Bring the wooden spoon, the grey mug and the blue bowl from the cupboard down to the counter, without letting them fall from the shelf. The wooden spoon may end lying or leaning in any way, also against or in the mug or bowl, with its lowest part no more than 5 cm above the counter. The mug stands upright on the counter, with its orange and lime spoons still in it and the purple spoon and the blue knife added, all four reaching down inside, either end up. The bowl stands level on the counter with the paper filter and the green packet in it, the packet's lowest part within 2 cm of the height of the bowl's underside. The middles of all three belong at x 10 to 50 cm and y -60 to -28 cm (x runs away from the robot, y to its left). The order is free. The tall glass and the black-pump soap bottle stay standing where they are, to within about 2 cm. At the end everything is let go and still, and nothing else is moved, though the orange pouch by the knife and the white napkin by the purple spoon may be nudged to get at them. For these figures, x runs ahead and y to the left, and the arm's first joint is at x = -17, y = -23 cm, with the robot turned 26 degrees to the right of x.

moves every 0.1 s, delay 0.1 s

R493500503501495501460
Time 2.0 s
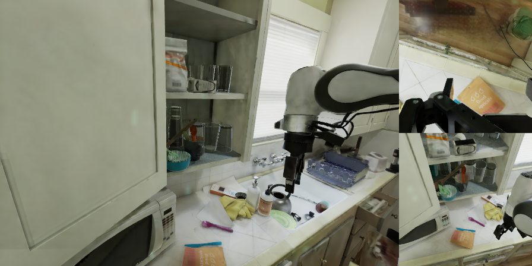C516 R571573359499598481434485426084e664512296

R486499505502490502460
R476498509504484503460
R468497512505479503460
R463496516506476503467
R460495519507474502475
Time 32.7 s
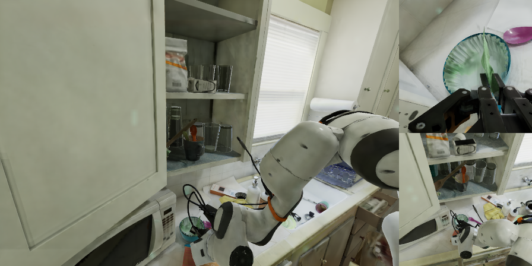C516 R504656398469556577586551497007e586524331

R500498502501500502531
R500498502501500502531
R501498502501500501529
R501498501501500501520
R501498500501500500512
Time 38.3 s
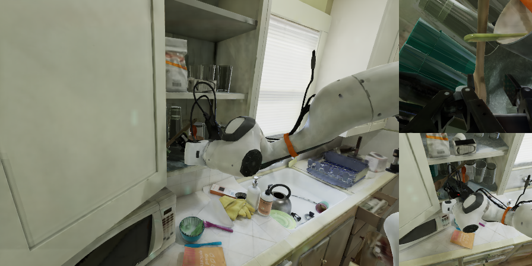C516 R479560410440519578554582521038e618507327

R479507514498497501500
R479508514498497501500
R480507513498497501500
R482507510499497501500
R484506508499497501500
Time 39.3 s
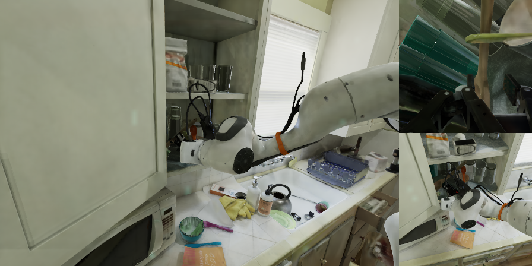C516 R474562414439520577553582521038e613509329

R495502502
R497500499
R500498498
R501498498
R502498498
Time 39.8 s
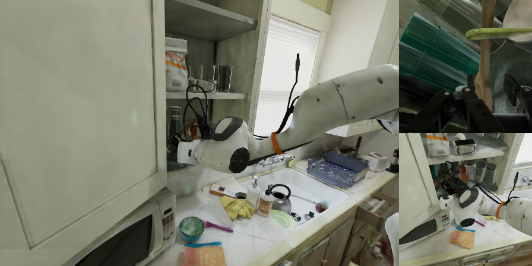C516 R472563415438520576552582521038e610510330

R503499499
R503499499
R503499499
R503499499
R503499499
R503499499
R503499499
R503500499
R503501499
R503502499
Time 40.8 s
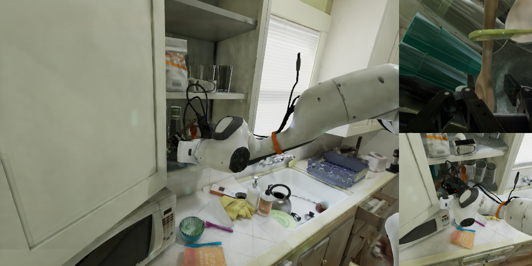C516 R472562415438520576552583521038e611510330

R502502499
R502501500
hold
hold
hold
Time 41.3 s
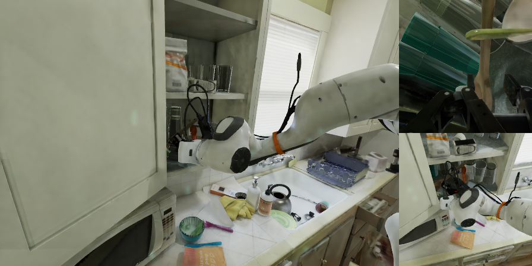C516 R473563415438520576552583521038e611510330

hold
R495501507
R489502513
R483504519
R477505522
R476506520
R475507518
R476507516
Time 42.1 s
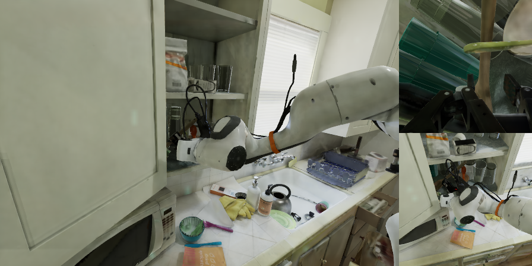C516 R471563420439519577553582521038e608511332

R477506515
R478506514
R480505511
R481505511
R482505511
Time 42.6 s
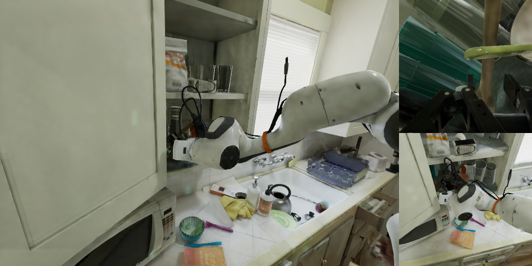C516 R468564423439519577553582521038e604513333

R482505511
R483505510
R484505508
R486504506
R487504504
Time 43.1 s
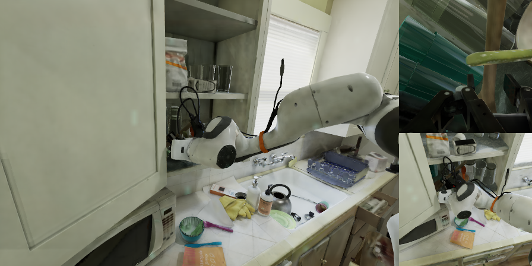C516 R466564425439519577553582522038e602515335

R488504504
R489504504499499501462
R490504504500499500462
R493503503500499500466
R496501502500499501475
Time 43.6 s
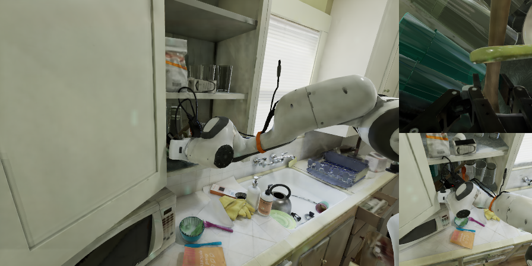C516 R464565426438520576553582522021e600516335

R498499500500500501484
R499498499500500501485
R500498498500500501485
R500498498500500501486
R500498498
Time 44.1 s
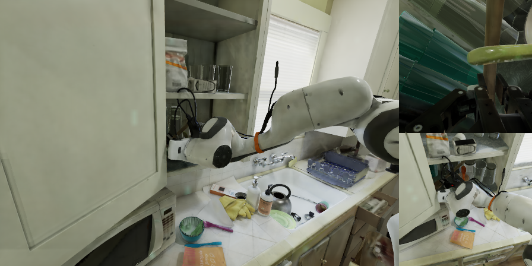C516 R463566427438520576553582521014e599516336

R500498498
R500498498
R500498498
R500498498
R500498498
R500498498
R500498498
R500498498
R500498498
R500498498
R500498498
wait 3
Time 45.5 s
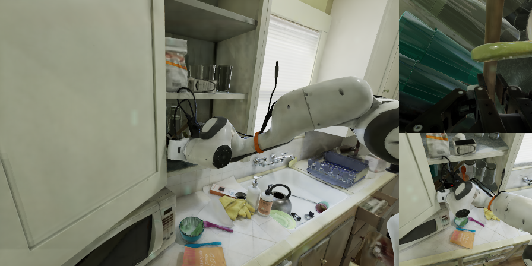C516 R462565426438519576552583522014e599516335

hold
R502500501
R502501501
R502501501
R503494498
R504487495499501501490
R506483491497502505490
R508482488494503508490
R511483486492504510490
R513483484490504512490
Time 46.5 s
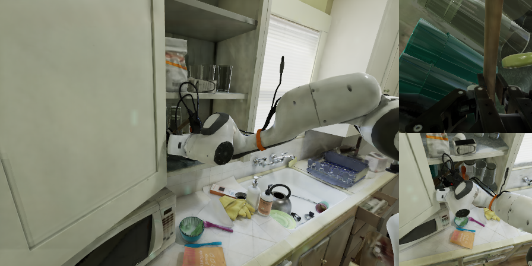C516 R463558424437516576546587520014e602515334

R514482483490505513490
R515481483489505513490
R516477483489505514490
R517475483490505514490
R519472485490505514490
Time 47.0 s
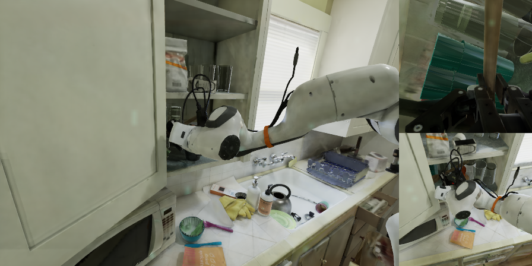C516 R465549419437513577531595510014e607511332

R521471486490506514490
R529473494490506513490
R535475501490507512490
R543484511491506510490
R548492518491506508490
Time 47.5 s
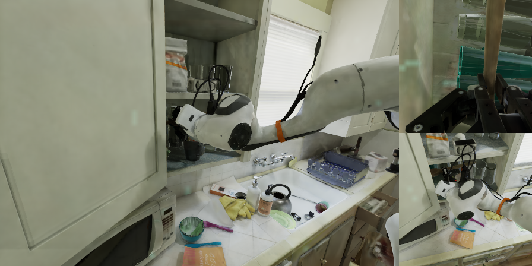C516 R471535415438508578513599499014e616508329

R543500520492505505490
R545508518492503503490
R547512515491500502490
R541513511492499501490
R542517503492496500490
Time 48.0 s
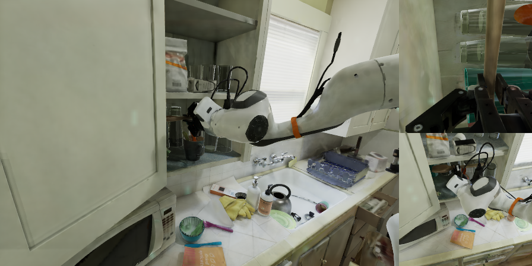C516 R487534422441511580503599489014e626506327

R543522493491494499490
R537523490492494499490
R536527483491493498490
R533530477491491497490
R525525480493493497490
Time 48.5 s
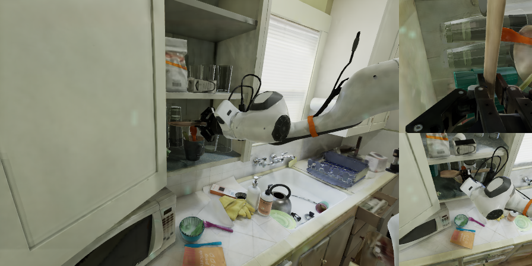C516 R497540419436518574504598480013e635505325

R524527479493493496490
R522530476493492495490
R522532475492491495490
R523535474491491494490
R523536473491492494490
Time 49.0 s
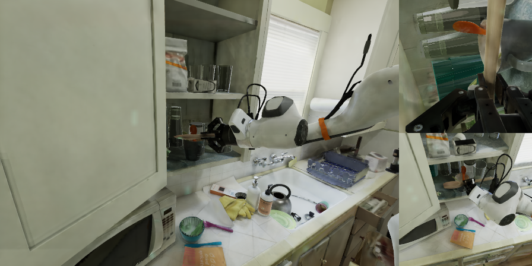C516 R504550410429527565511595472013e642504324

R523537472491491493490
R524539472491492493490
R525539474490492493490
R526539475490492493490
R521528481493494494490
